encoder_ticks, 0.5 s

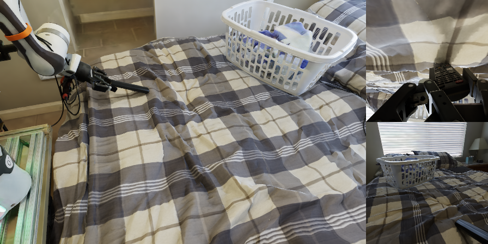R joints 90 29 -29 -136 -95 146 160, 351 380 157, 78 -4 -63, 5 100 0, 42. Camera 341 -492 779, 25 66 -71, 94 -33 2
3074,2373,1720,498,968,3707,3870,42

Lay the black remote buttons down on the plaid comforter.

3061,2469,1746,548,961,3715,3930,3
